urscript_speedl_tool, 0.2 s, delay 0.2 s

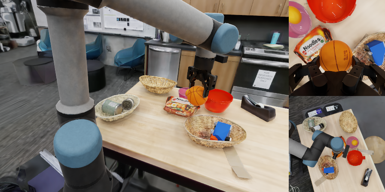R 238 323 641, -1 100 0, 48 0 -88, 70. Camera 467, 1 48 88, 100 -2 0

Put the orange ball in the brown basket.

speedl(in_tool([-0.022, 0.052, 0.009, -0.01, -0.02, 0.21]), a=5)
rq_move(163)
